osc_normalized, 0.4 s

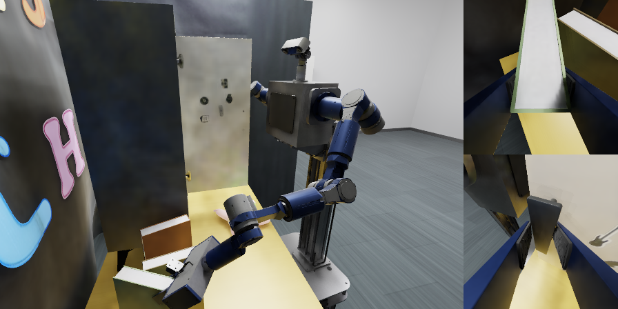R 206 -224 553, -29 78 -55, 94 35 0, 29. L 689 465 242, 59 -41 -70, -57 -82 0, 38. Camera 673 926 768, -32 -88 -34, -94 34 0

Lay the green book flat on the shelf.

[-0.001, 0.001, 0.001, 0.000, 0.000, 0.000, 0.45, -0.124, 0.115, 0.166, 0.034, 0.021, -0.001, 0.26]
